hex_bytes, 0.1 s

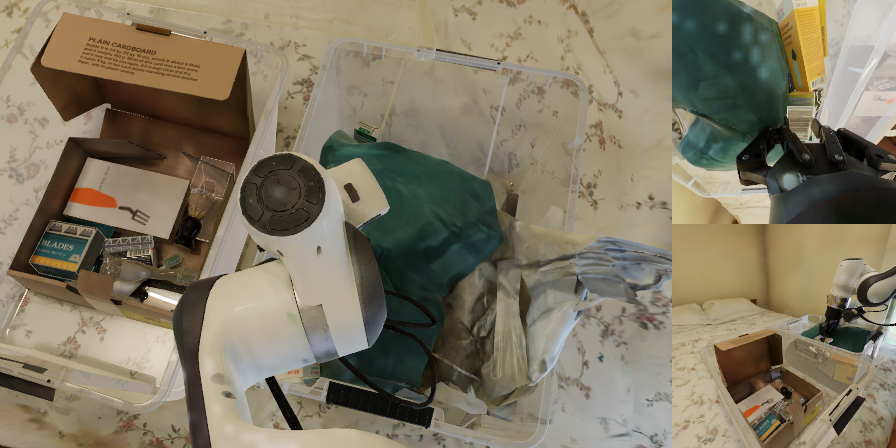R -23 788 250, 6 98 19, -97 1 26, 44. Camera 958, 0 94 33, 100 0 0

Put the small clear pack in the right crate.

800800800800800800F36
